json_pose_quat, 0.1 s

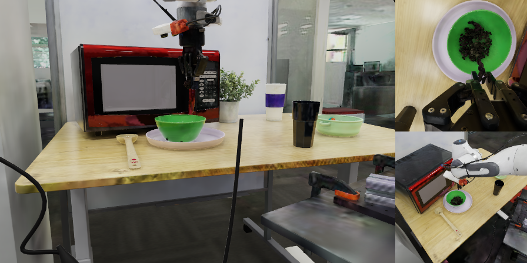R 610 175 175, 2 -2 -100, 100 1 2, 20. Camera -178 673 219, 82 -54 -20, -55 -84 0
{"arm": {"position": [0.610, 0.175, 0.175], "rotation": [0.015, 0.704, 0.710, 0.002], "gripper": 0.020}}

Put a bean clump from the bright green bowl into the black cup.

{"arm": {"position": [0.558, 0.141, 0.181], "rotation": [0.000, 0.701, 0.713, 0.000], "gripper": 0.000}}
